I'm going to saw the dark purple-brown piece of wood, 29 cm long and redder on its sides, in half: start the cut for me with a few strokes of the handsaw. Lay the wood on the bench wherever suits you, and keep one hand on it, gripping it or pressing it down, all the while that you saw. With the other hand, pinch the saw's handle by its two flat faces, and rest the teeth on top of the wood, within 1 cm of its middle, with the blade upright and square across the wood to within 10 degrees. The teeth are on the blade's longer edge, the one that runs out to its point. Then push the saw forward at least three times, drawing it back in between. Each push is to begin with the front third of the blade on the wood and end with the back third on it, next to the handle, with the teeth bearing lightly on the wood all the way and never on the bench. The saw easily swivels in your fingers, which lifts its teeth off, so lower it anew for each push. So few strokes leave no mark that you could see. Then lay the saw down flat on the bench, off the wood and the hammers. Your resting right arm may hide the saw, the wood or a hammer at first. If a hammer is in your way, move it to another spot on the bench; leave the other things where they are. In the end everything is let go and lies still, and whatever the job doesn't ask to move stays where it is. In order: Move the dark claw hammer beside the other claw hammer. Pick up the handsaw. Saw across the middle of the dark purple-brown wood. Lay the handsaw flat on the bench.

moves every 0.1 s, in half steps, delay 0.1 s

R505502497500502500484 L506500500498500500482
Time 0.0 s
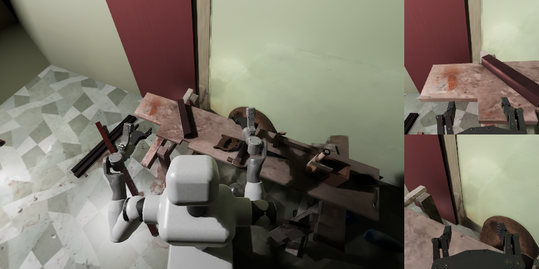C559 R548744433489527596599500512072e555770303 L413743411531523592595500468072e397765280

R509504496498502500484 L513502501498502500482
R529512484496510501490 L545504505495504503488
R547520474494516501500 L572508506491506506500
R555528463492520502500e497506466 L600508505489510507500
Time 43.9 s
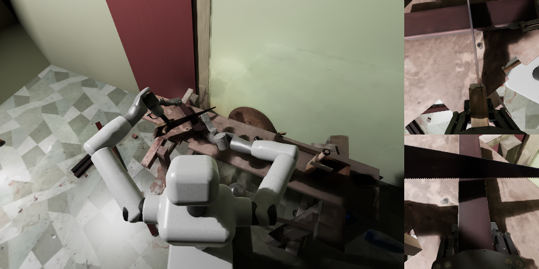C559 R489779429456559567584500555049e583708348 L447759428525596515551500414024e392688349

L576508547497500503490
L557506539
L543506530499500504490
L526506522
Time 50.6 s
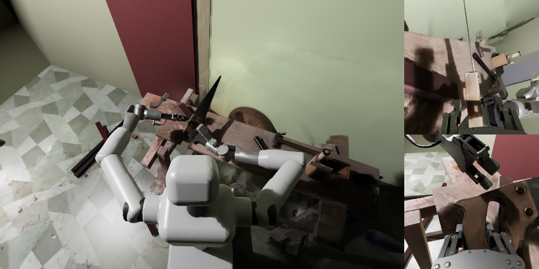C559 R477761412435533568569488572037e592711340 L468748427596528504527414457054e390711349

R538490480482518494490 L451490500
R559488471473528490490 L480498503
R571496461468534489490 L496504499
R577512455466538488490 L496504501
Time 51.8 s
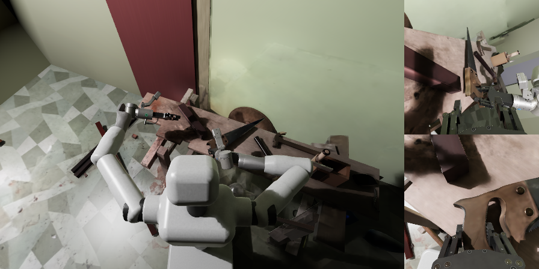C559 R509781396482575563596501527036e598713334 L459746427596529504528414458054e388708348

R501518496
R501512496
R501506496500500498515
R501506496500500498516
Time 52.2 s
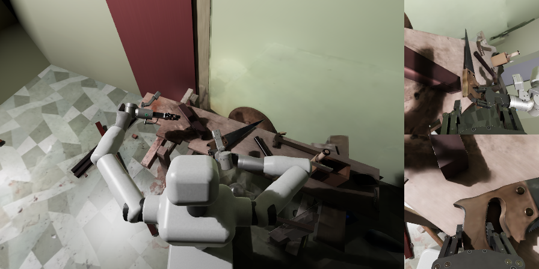C559 R509783396482576563596501527037e597714334 L459746427596529505528414458054e388707348

R501504496500498500513 Le500488500
R500506494 Le500488500
R502508493 L500504498
R501506496
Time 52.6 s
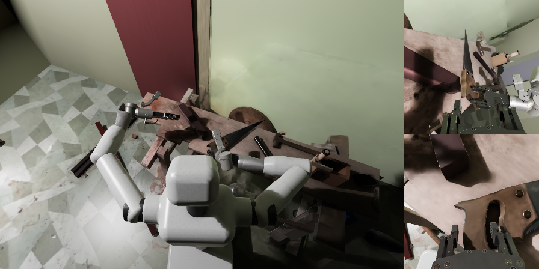C559 R509783396482575563596501527050e597714334 L459746427596529505528414458054e388706348

hold
hold
hold
hold
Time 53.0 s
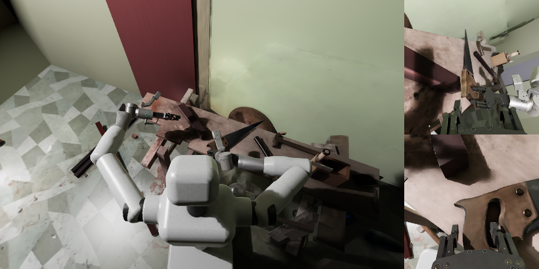C559 R509784396482576563596500527050e597714334 L460746426596529504528414458054e388706348

R502490491
R506478482
R512452472
R514430465
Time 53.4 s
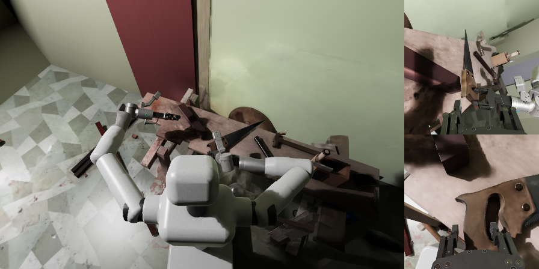C559 R510781392482576562596500528050e599713333 L460746427596529504528414458054e388706348

R511416487
R509414510
R507434519
R504458516
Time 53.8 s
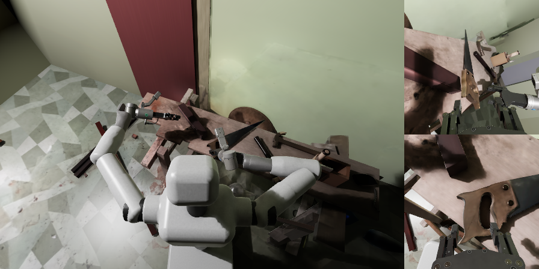C559 R512767389482576562596501528050e602708330 L460746427596529504528414458054e388706348

R502480508
R501490506
R503496503
R503496503
